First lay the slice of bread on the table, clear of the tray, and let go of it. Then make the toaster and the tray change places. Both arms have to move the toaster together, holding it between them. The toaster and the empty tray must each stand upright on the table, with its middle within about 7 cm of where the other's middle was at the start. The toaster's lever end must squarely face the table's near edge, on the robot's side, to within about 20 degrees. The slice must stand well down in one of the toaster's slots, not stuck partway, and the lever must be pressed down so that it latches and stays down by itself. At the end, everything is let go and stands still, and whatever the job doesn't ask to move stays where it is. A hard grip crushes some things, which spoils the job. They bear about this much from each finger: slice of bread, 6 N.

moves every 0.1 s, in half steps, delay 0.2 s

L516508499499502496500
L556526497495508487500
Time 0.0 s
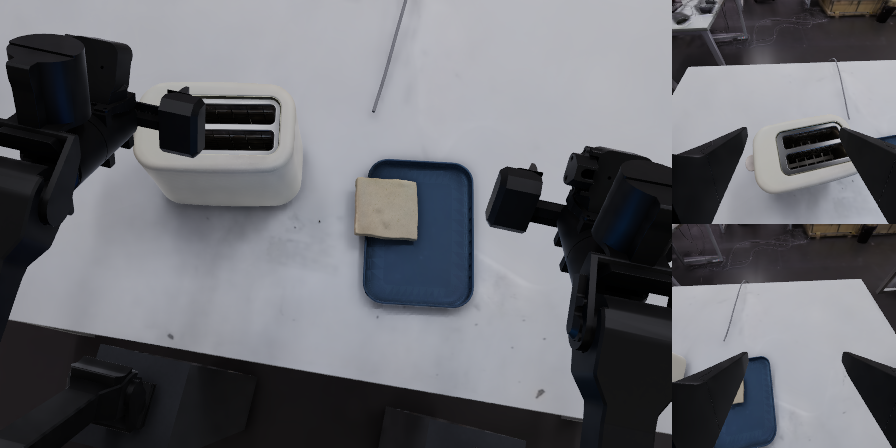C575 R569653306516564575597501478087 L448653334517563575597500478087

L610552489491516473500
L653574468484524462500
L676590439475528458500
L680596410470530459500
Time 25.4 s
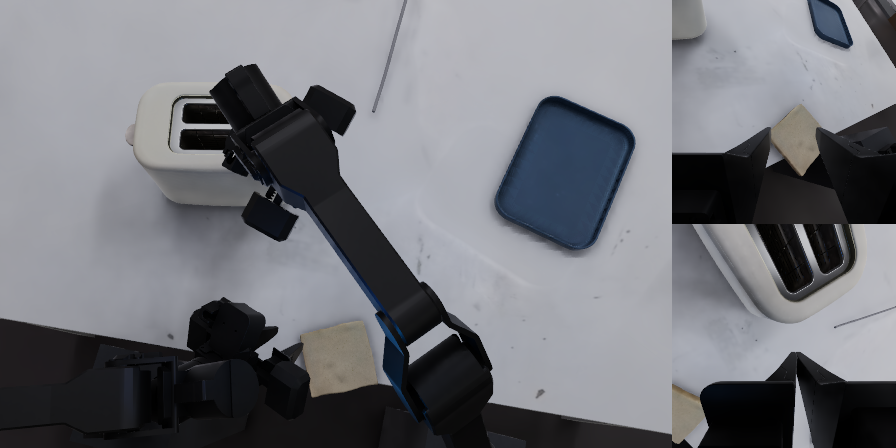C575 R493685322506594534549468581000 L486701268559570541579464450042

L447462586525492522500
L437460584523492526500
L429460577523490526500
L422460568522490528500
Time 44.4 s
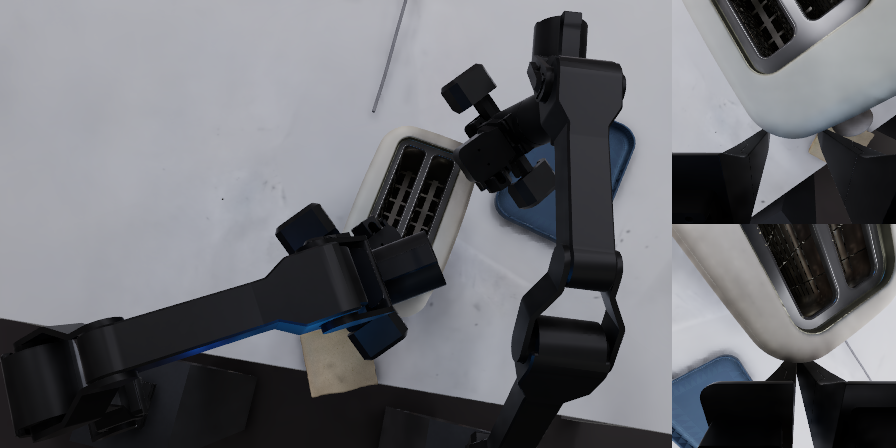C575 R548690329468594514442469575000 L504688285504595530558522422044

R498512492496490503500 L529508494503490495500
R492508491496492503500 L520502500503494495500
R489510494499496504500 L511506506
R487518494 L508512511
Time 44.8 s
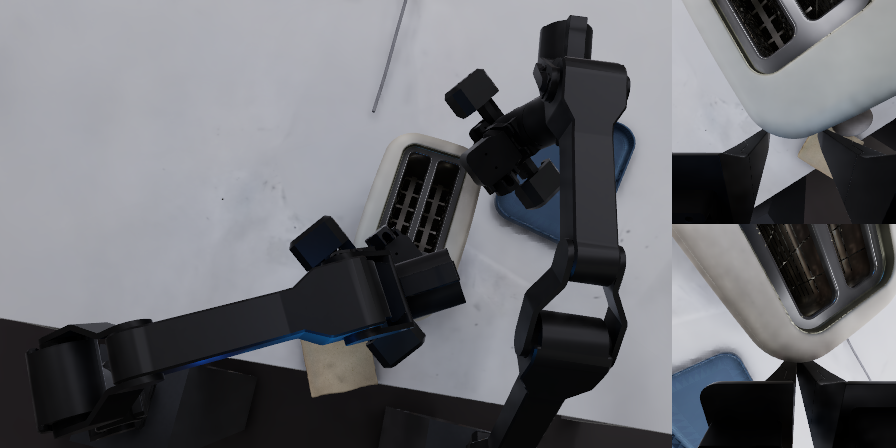C575 R550693328467594511438470572000 L509691282503595531563522426044

R489516494 L506512509
R491510494 L505506507
R495504497 L503506504
R498504498 L498508500
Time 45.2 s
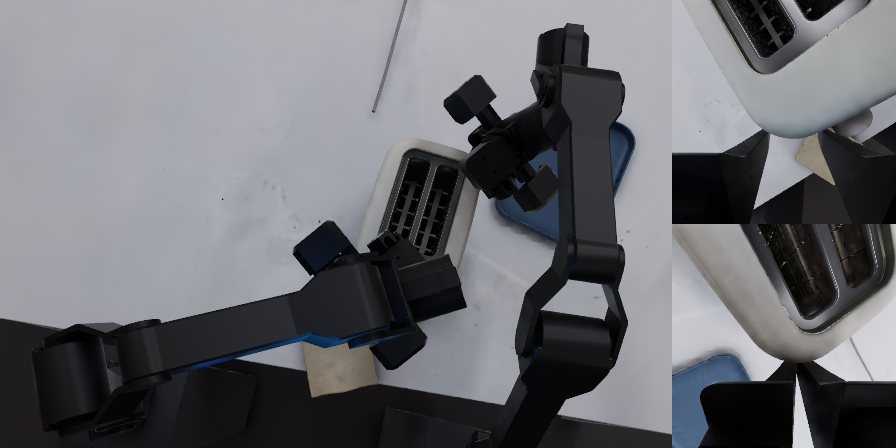C575 R550696328467594512438469572000 L509694282503595531563522425044

R505502503 L495508497502498498500
R509500506500498500500 L493506493
R507498505 L491506494500498500500
R525478522507504493534 L473484479494496509540
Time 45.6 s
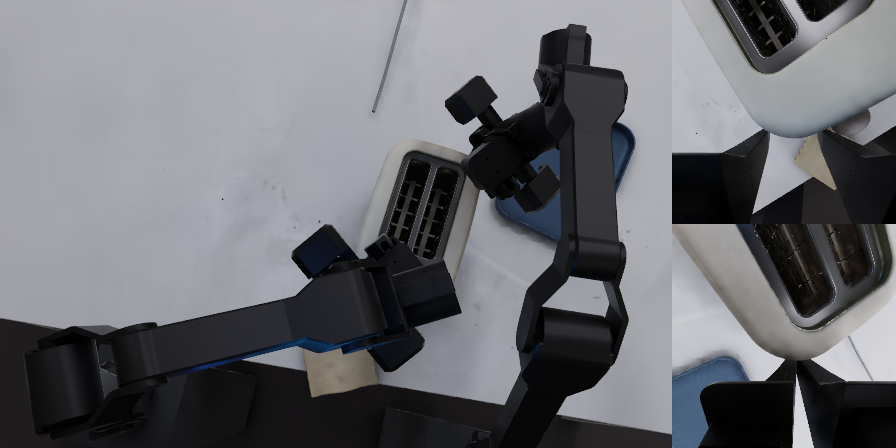C575 R550696328464593510438469572000 L509695282505595532564522426044

R542458537513508485534 L458460463485494517540
R532466526510506488527 L470468471490496512529
R510488508504502497505 L488490490497500505507
hold
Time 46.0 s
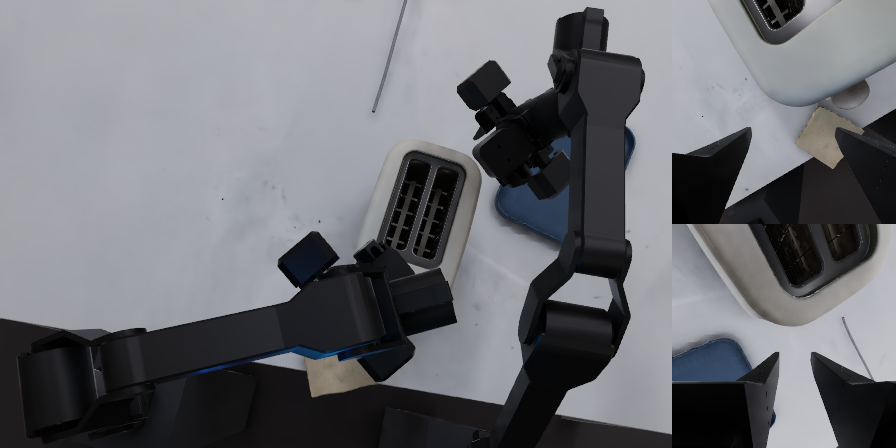C575 R555691332470594516438468571033 L503691278497596528564523427083

hold
hold
hold
L500502498500498498500
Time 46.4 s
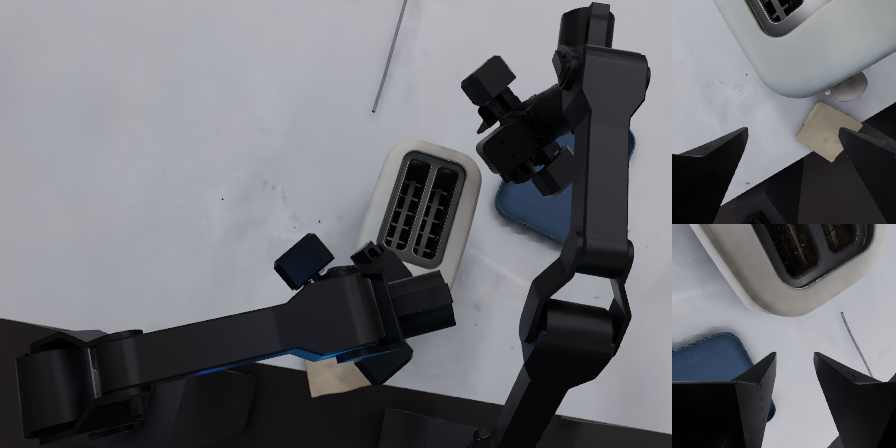C575 R556691333471594516438468572034 L503690277497596527564523427086

L501506494500492492500
L504510487501486484500
L506516480499478476500
L505522475498472468500
L504526469495468462500
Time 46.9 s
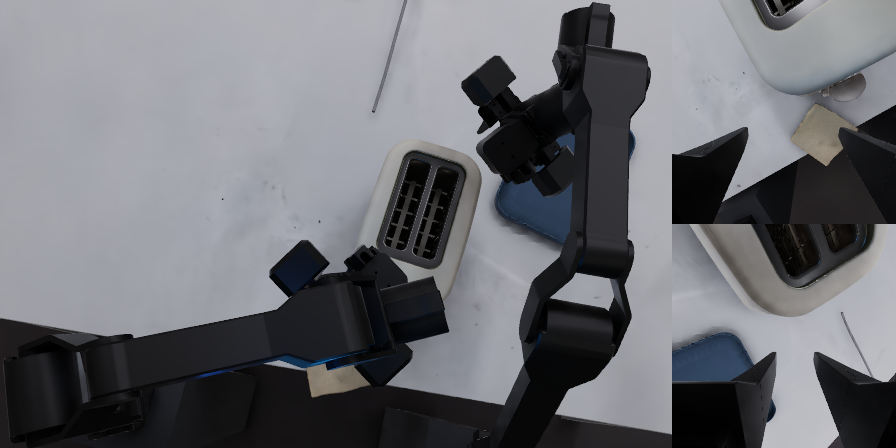C575 R556691333471594516438468572034 L503692276502596528570519431086

L501528463492466457500
L499530462489464455500
L496534460485462452500
L494534458480462451500
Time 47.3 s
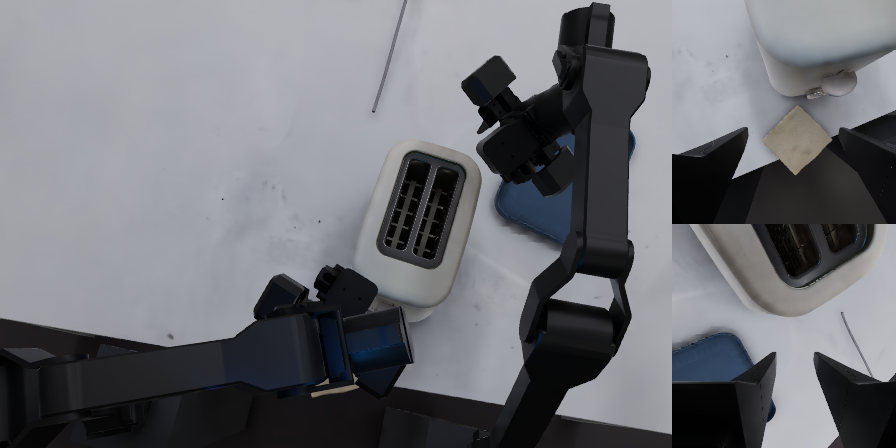C575 R556691333471594516438468572034 L504697269521594527586496449086

L488536460474462452500
L486534460473464454500
L482532461471468457500
L481530465470472459500
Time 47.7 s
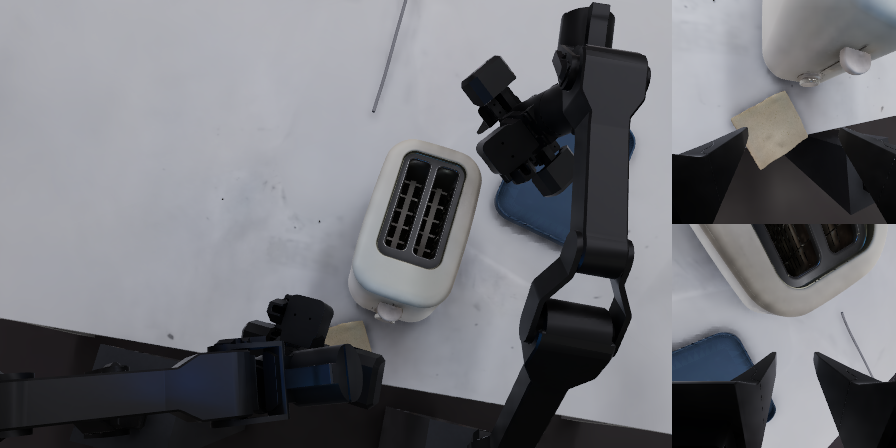C575 R556691333471594516438468572034 L502704261544587524589462476086

L482528469470476463500
L482524473472480469500
L486518478477486474500
L489514484482490481500
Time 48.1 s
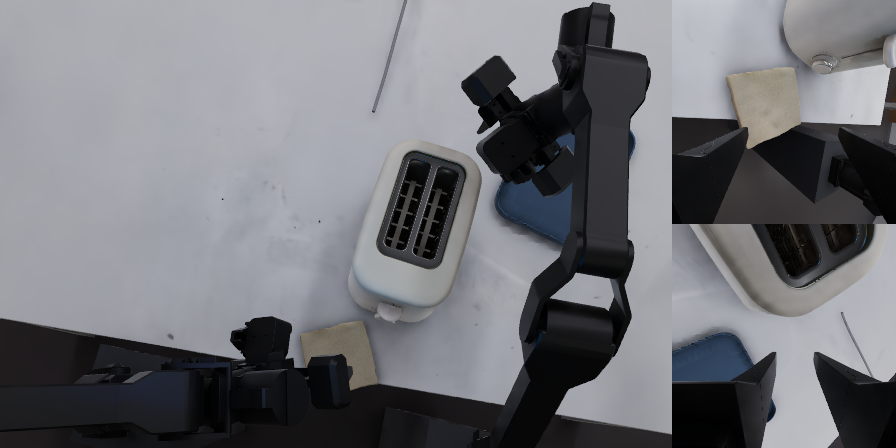C575 R556691333471594516438468572034 L499710254562576518577437502086

L492508489490494490500
L497504496495496495500
hold
hold
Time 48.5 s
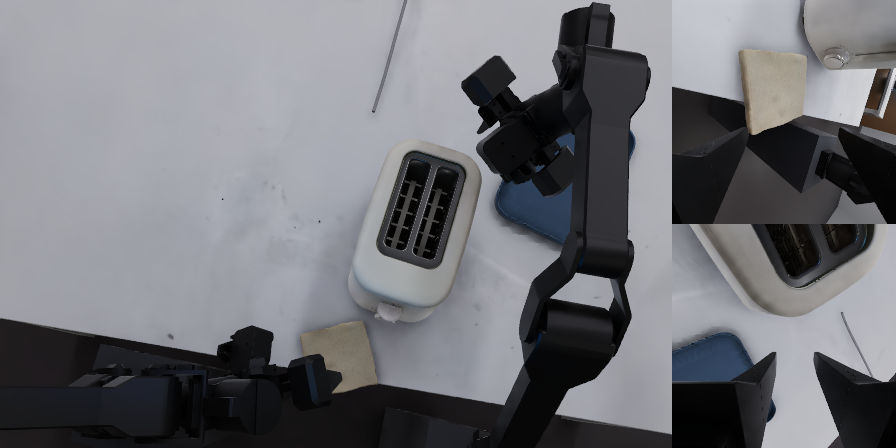C575 R556691333471594516438468572034 L496713251569571515569429515086

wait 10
R502504498498502498500
R511508496496512499500
R522518490491524498500
R533524483489536496500
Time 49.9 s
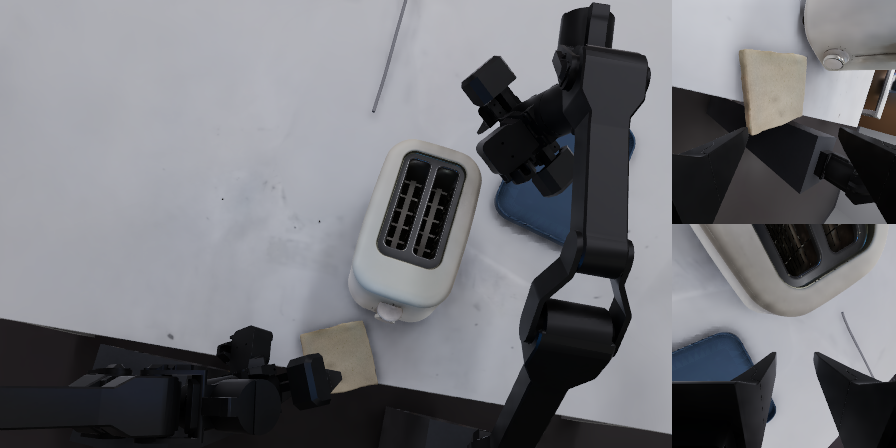C575 R556691332471595516439470573034 L497713251569570515569429515086

R541530480487546494500
R546536473485554495500
R551538468484560493500
R554542461484564493500
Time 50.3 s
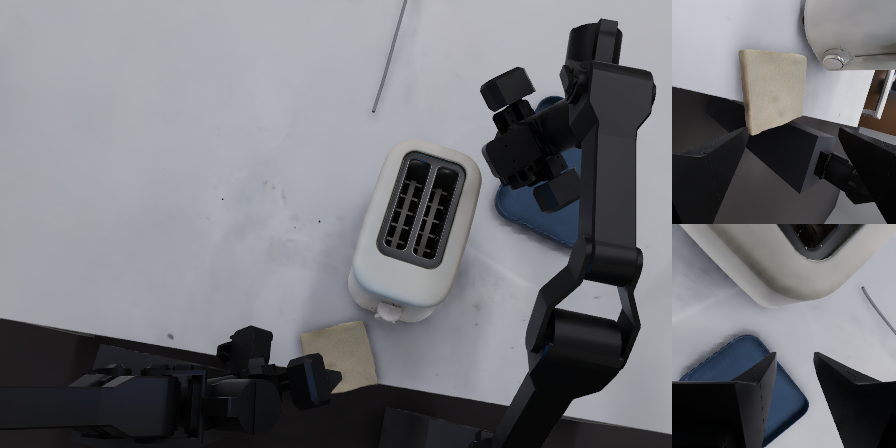C575 R563696329479597515459477588034 L497713251569570515569429515086

R553542459488566492500
R552542453488566492500
R546538452490562492500
R542534453492558491500
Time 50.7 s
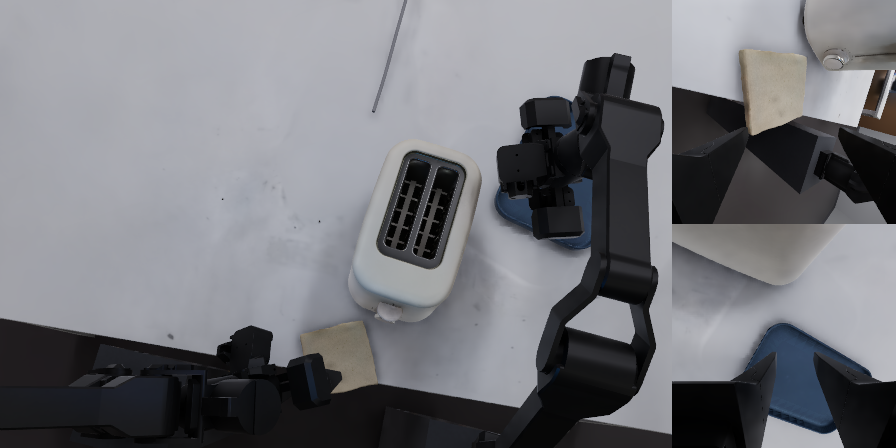C575 R573704321491599512500488599034 L497713251569570515569429515086

R537530458495552493500
R530524464495544493500
R519520472497532494500
R511512482497520496500
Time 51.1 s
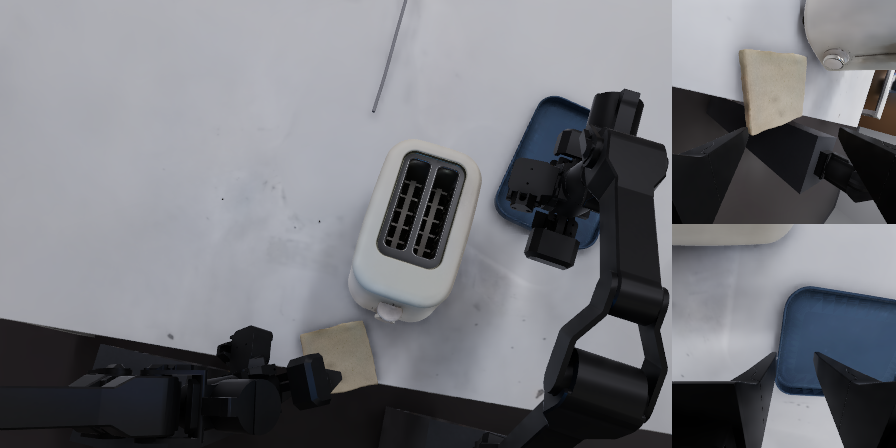C575 R581710312501600508537492593034 L497713251569570515569429515086

R505504493500508500500
hold
hold
hold
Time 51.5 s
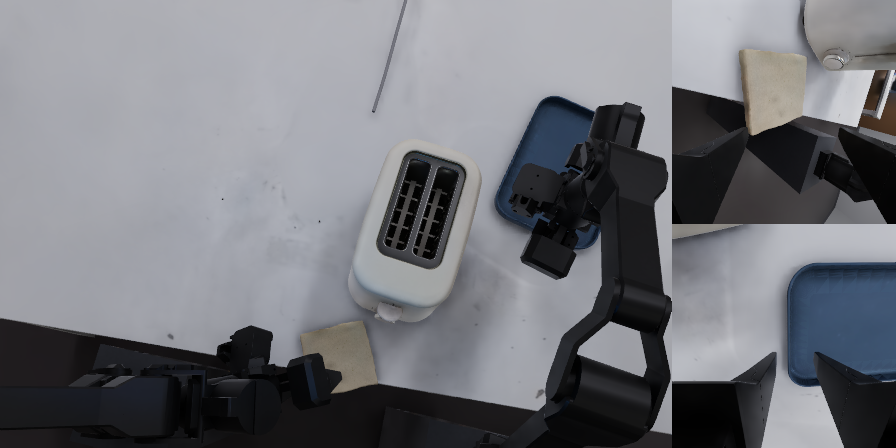C575 R583712309504600506548492588034 L497713251569570515569429515086

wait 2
R500512500
R498524500
R500530500
R498532502
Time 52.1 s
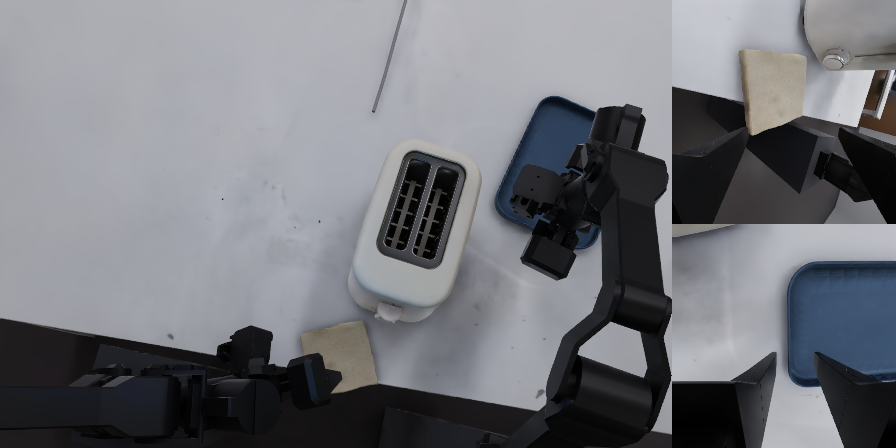C575 R583713309504600507548492587034 L497713251569570515569429515086

R498532502500498500500
R498530502
R500528502
R500522500
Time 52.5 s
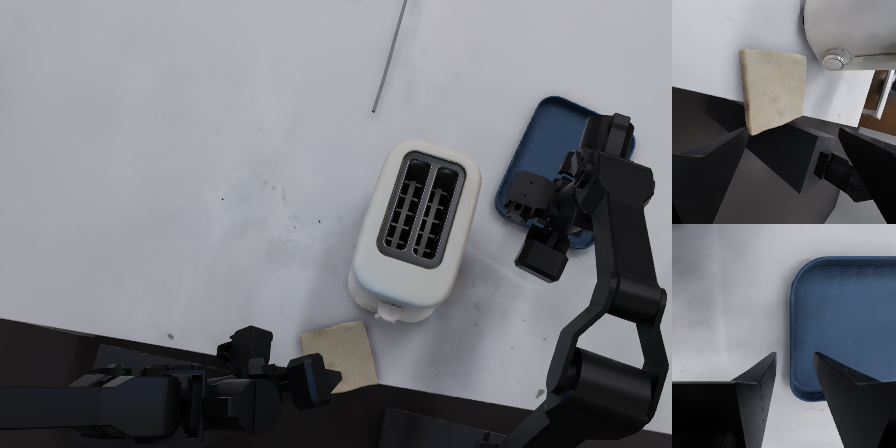C575 R583720310504600507548492588034 L497713251569570515569429515086

R500524500
R498526502
R498522500
R500510500500498500466
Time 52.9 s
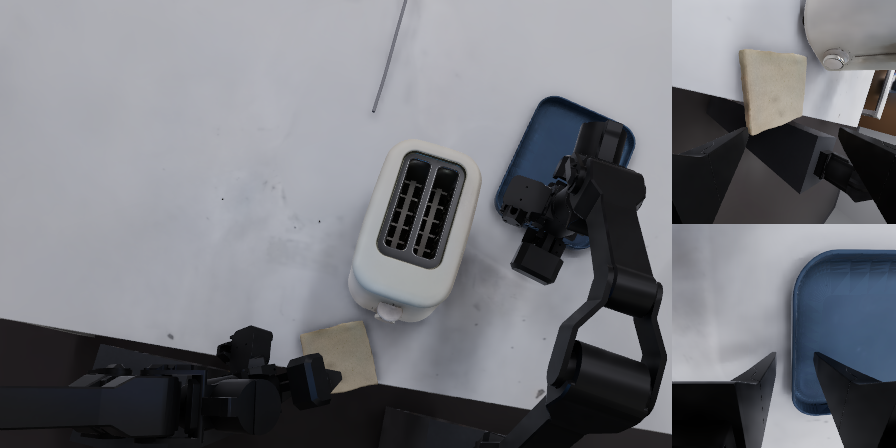C575 R583724310504600507547492588034 L497713251569570515569429515086

R502502500500498500466
R500500500500500500481
hold
hold
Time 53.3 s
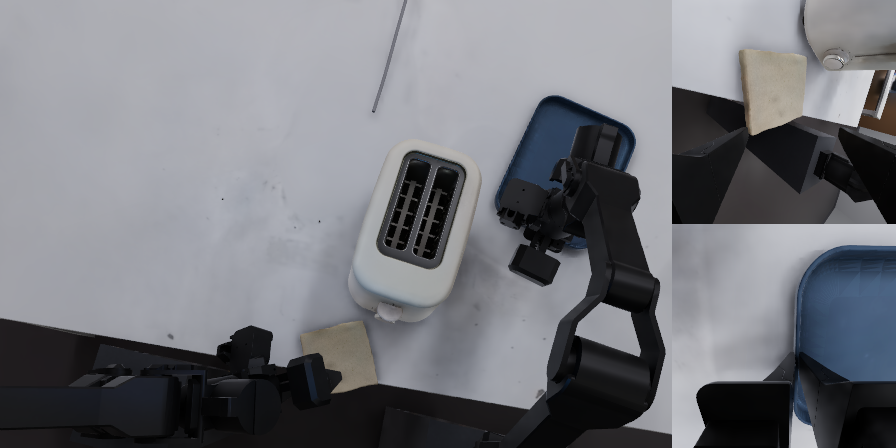C575 R583726310504600507546492588002 L497713251569570515569429515086

hold
R500466500
R500430500
R489408498502508498498
R478408492501514496498
R474406493505518495498
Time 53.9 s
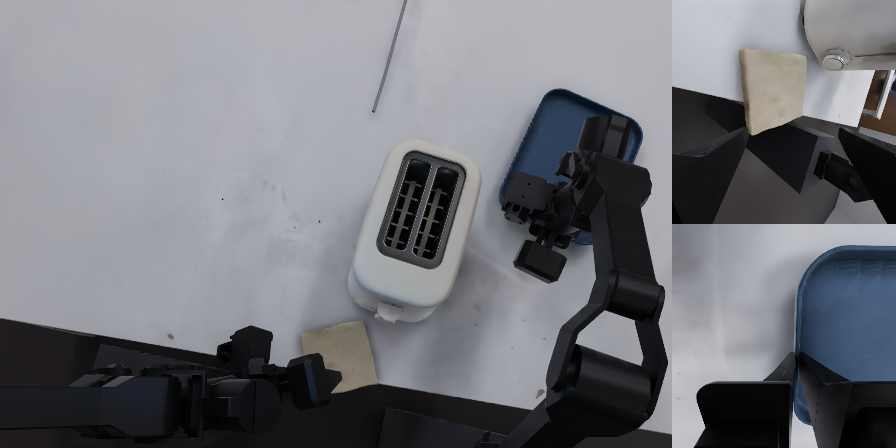C575 R583718310504600507547492588002 L497713251569570515569429515086

R476404492505520495498
R476406492506520497498
R476406492506518497498
R476406492506518497498
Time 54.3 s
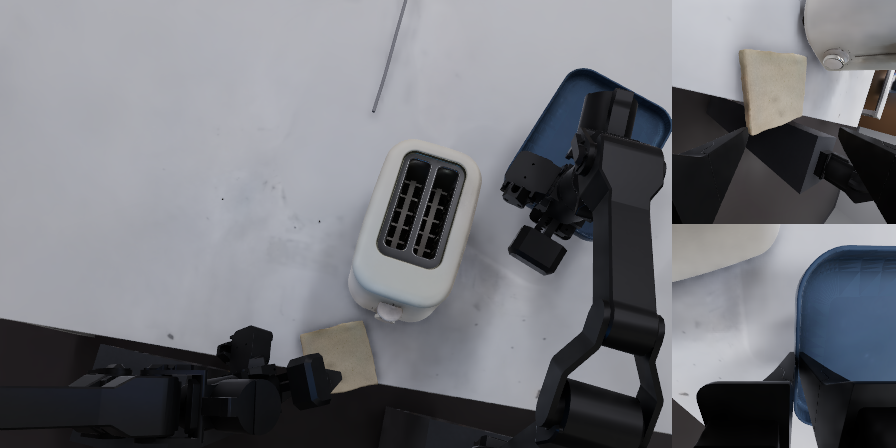C575 R578699309508599508557489581002 L497713251569570515569429515086

R476404490505518495498
R485442495504512497498
R496480499
hold
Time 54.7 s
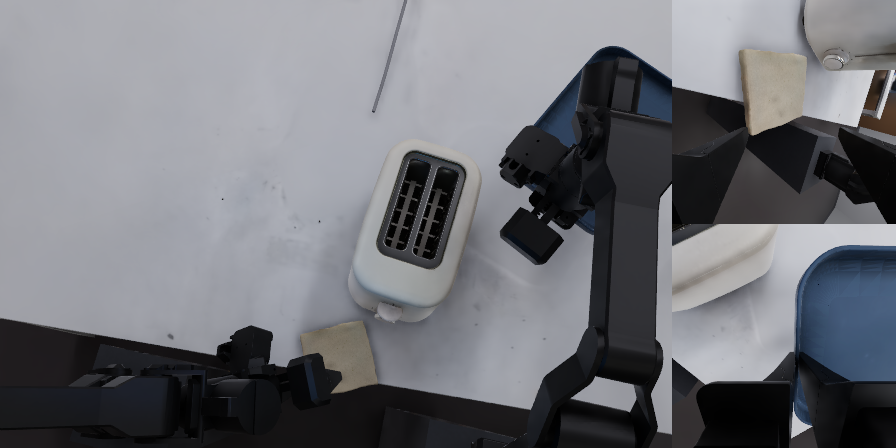C575 R573681307512599510566484573002 L497713251569570515569429515086

hold
hold
hold
R487500509500494498498
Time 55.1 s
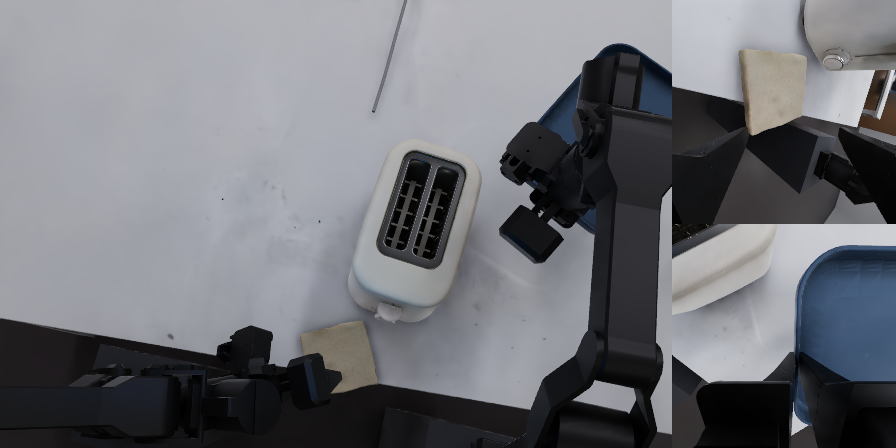C575 R573680307513599510567484572002 L497713251569570515569429515086

R453498532502480498498
R408496559506460497498
R362496576507444497498
R323496575507434497498
R300498559509430496498
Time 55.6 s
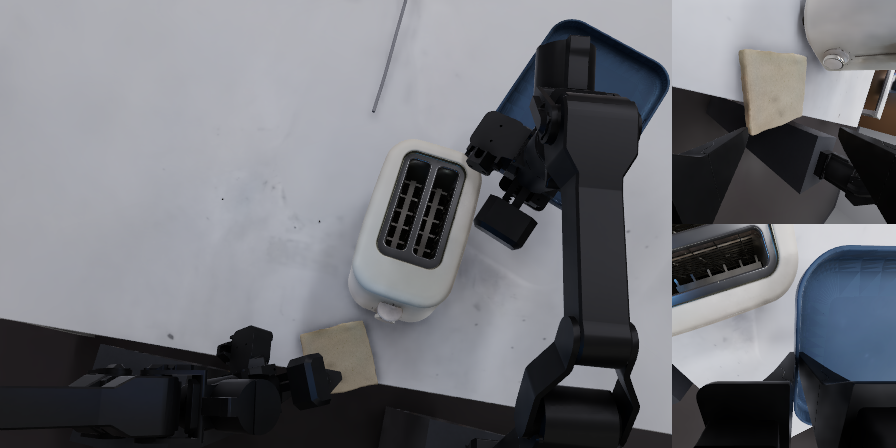C575 R560680315512598514552482583002 L497713251569570515569429515086

R294500538510432498498
R308502517508438498498
R343502502508452498498
R403502494506470499498
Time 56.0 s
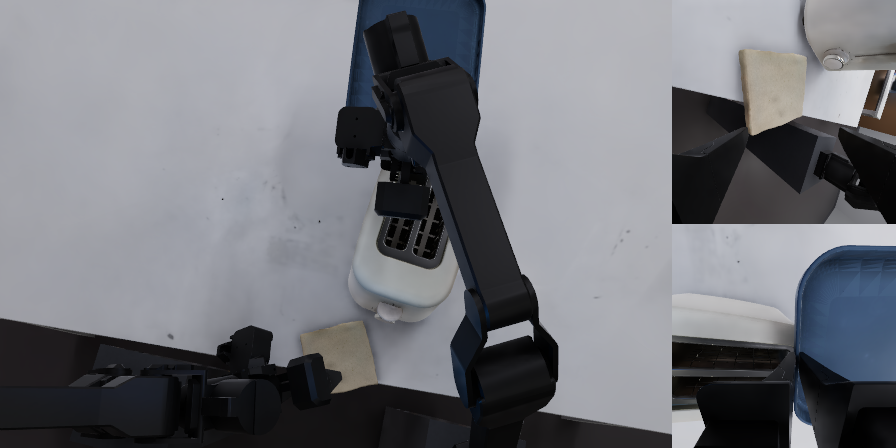C575 R521681326504597524508476597002 L497713251569570515569429515086

R463500497502488500498
R496500501
hold
hold
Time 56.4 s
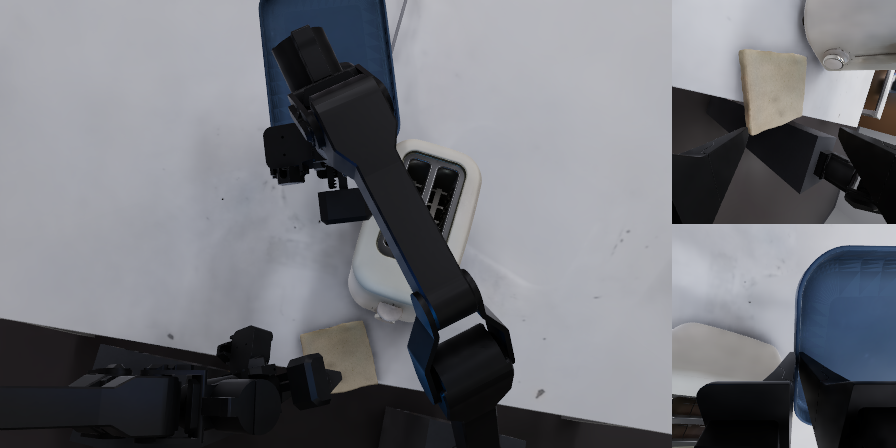C575 R504681325499596526489474596002 L497713251569570515569429515086

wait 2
R456544494494494501498
R362642462478478500498
R300724415465466497498
R366658430475478497498
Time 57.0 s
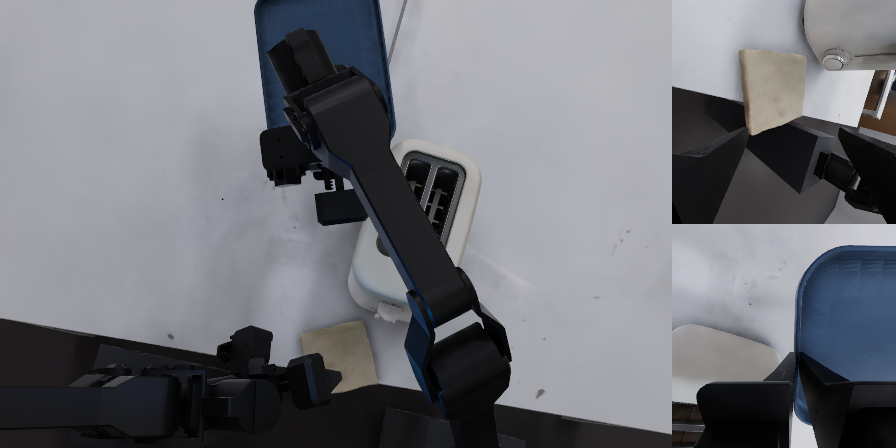C575 R498687324499597524486476596002 L497713251569570515569429515086

R427596447485488497498
R474538481
R485520487
R497504496
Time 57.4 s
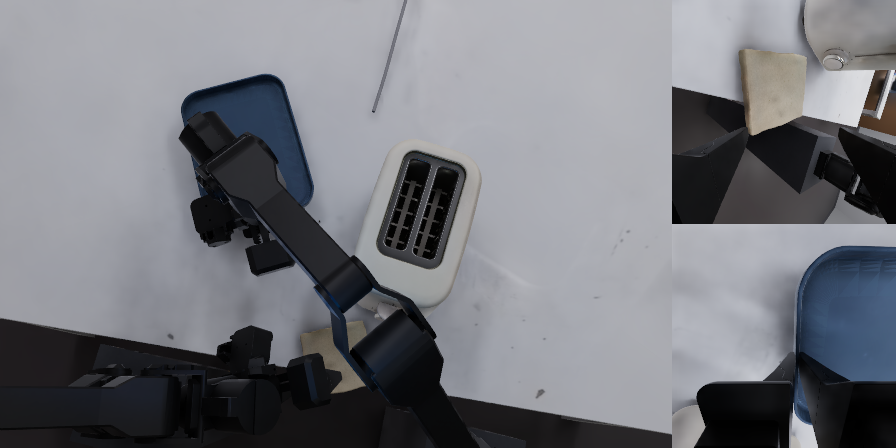C575 R474716311499600508472492596002 L497713251569570515569429515086

R503496504
hold
hold
hold
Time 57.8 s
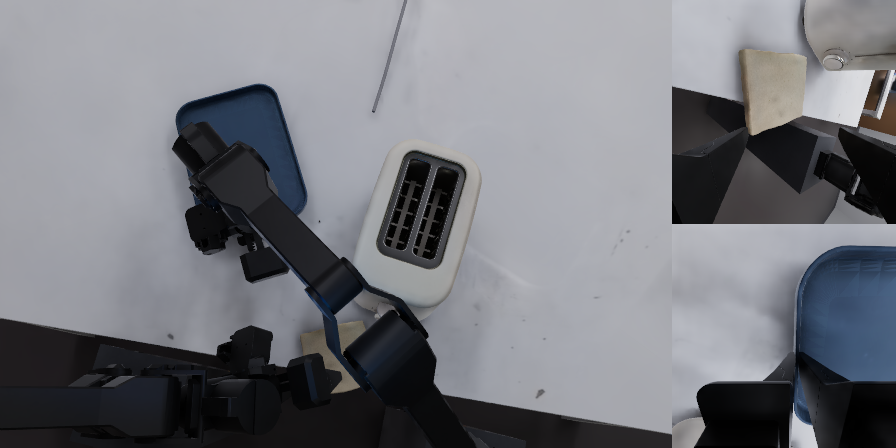C575 R473718310499600507472493596002 L497713251569570515569429515086

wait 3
R500512500
R500524500
R500530500
R498532502
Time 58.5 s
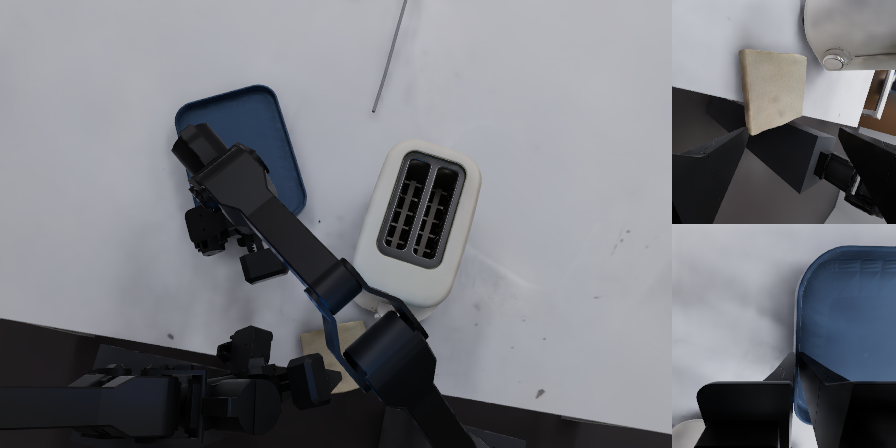C575 R473719310499600507471493596002 L497713251569570515569429515086

R500532500
R500522500
R500514500
R500508500
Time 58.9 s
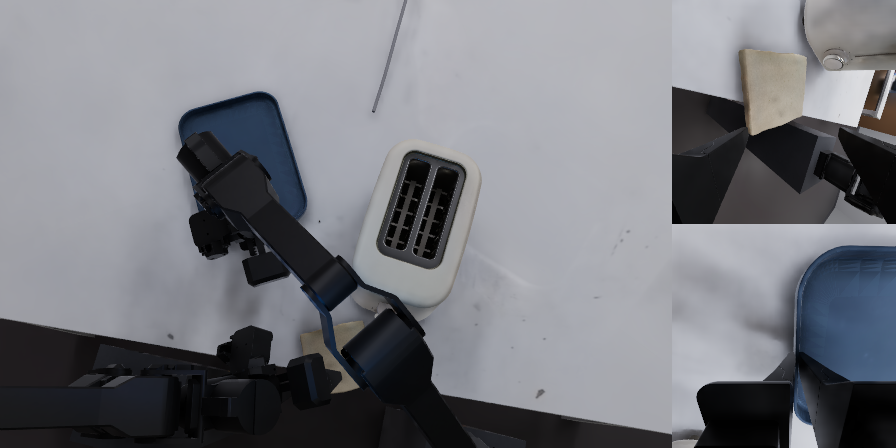C575 R473725310499600507471493596002 L497713251569570515569429515086

R500506500500500502528
R500504500500500500528
R502504500500500500523
hold
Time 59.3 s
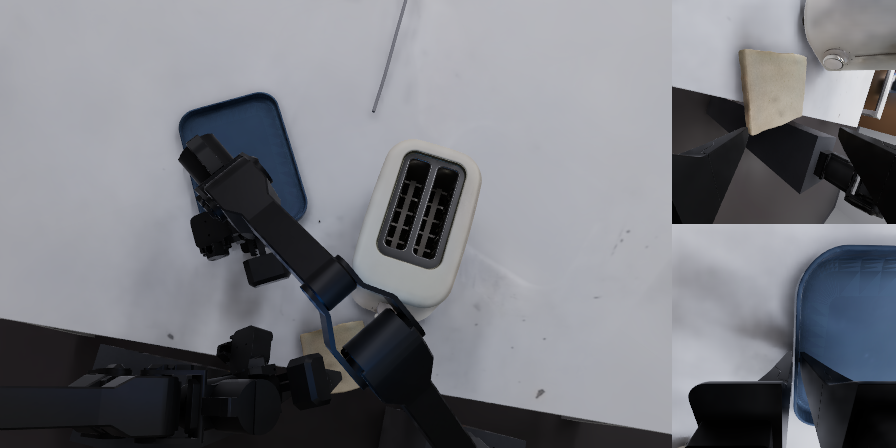C575 R473726310498600508472492596018 L497713251569570515569429515086

hold
hold
hold
R500474500
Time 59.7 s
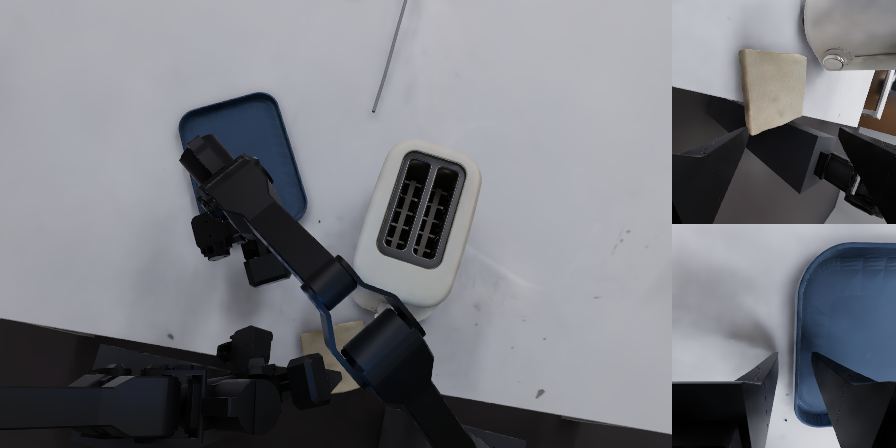C575 R473727310498600508472492596030 L497713251569570515569429515086

R500448500
R500444500500500500540
R502456498500500500540
R526450499495510505540
R551434500492522510520
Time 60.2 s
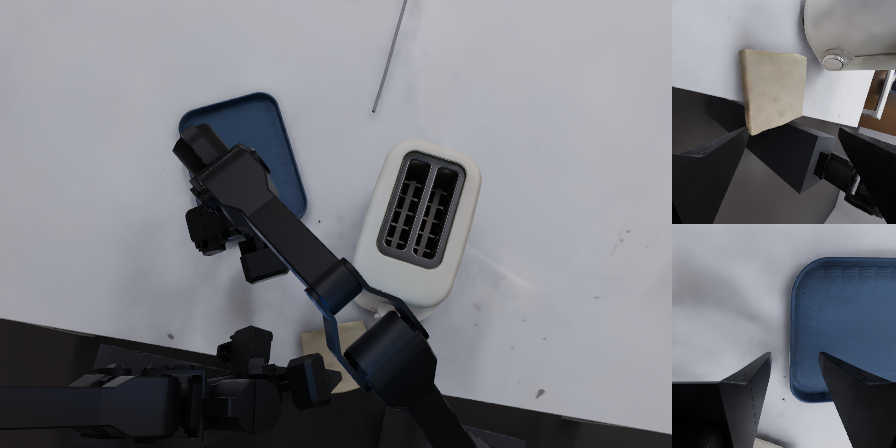C575 R473718310498600507472492596055 L497713251569570515569429515086

R564426502488530512505
R563428500488530512500
R558430497488528512500
R557432499490528512500
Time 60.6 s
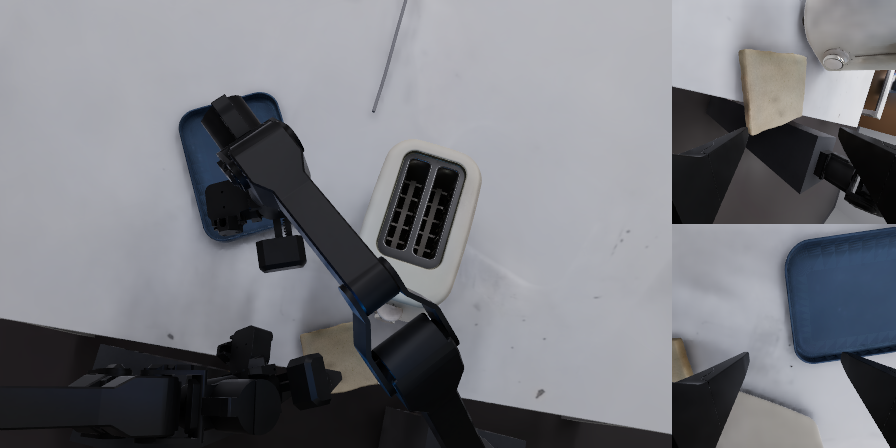C575 R482705311493600502487497599085 L497713251569570515569429515086

R557432499490528512500
R557434499488528512500
R535458499493518507500
R510488498498506502500
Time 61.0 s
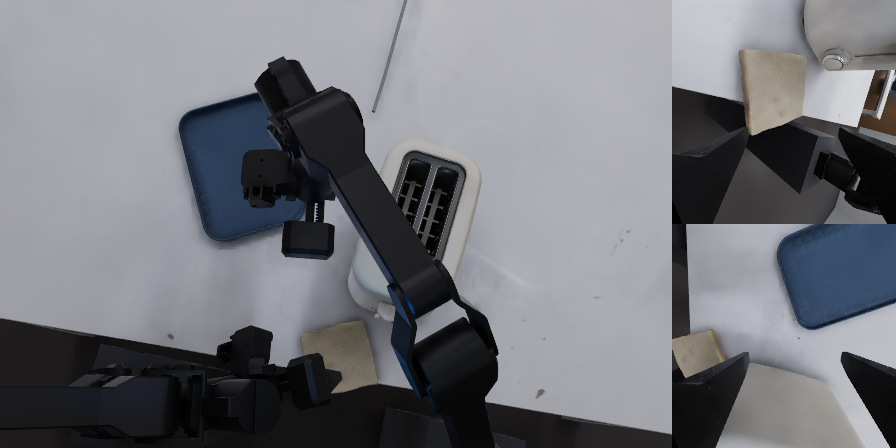C575 R494691311485599498507504600085 L497713251569570515569429515086

R496502499
hold
hold
hold
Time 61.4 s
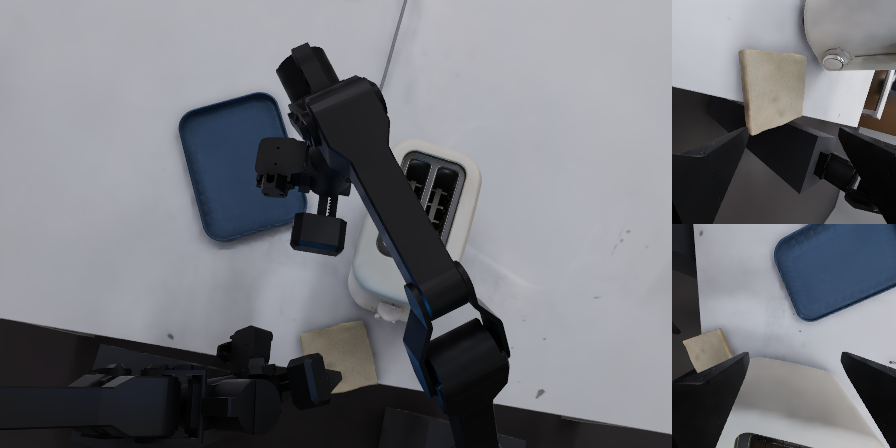C575 R496688311483598497512505599085 L497713251569570515569429515086

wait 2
R513494506502504500500
R549480519508514500500
R600462531516526501500
R650448536525540501500
R685438527530550498500
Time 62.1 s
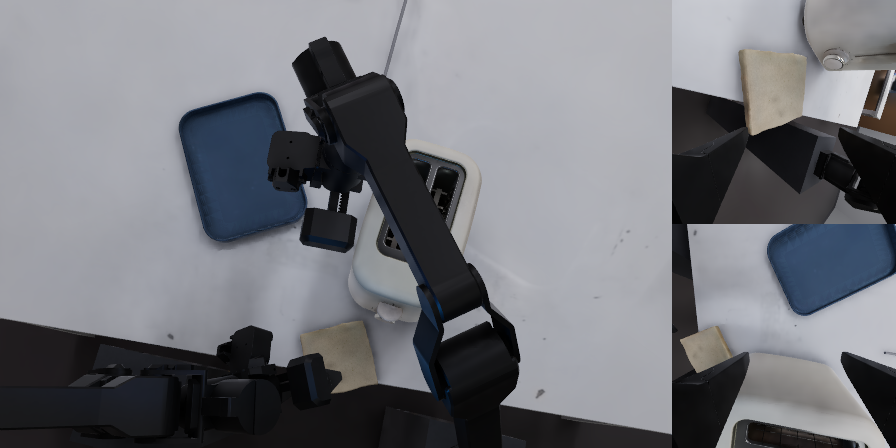C575 R503685313482598501518502598085 L497713251569570515569429515086

R707434506534556495500
R718434480535560491500
R713440452536562487500
R694446430534560485500
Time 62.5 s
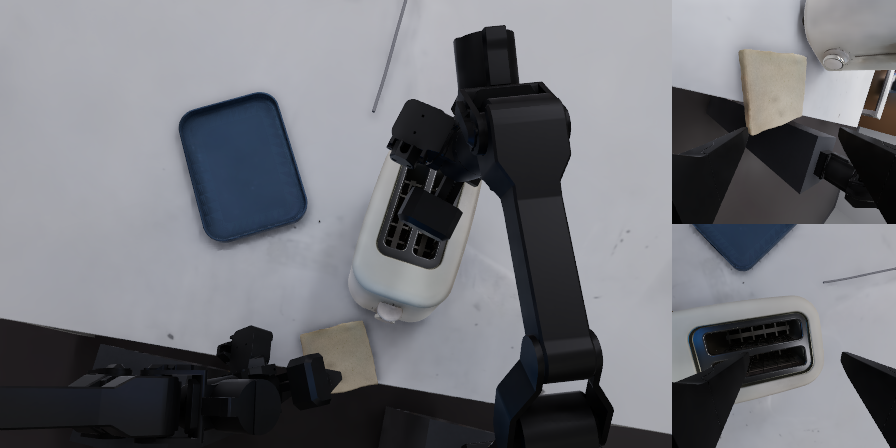C575 R540672317489595528551481584085 L497713251569570515569429515086

R665456417529556484500
R631466417524548485500
R592478429516536489500
R552488453509522492500
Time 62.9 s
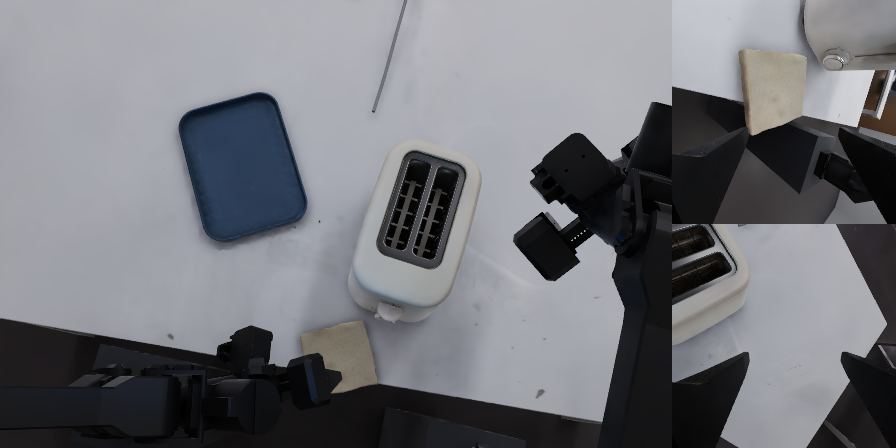C575 R577662303514586548575459551085 L497713251569570515569429515086

R520496480504508497500
R504500497
hold
hold
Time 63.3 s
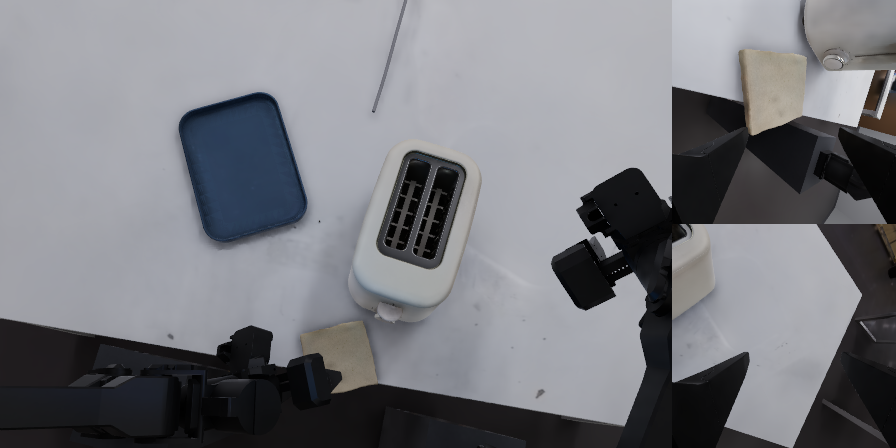C575 R587659295525583551579453538085 L497713251569570515569429515086

hold
L502510500
L506524501
L509528502
L507524503
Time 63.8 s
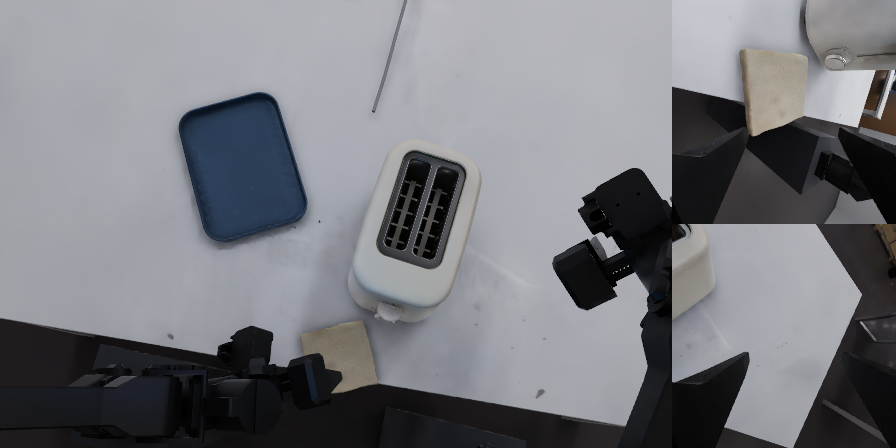C575 R587659295525583551579453538085 L497715251569571515569429515086

L505524503
L506526501
L508528500
L506524501
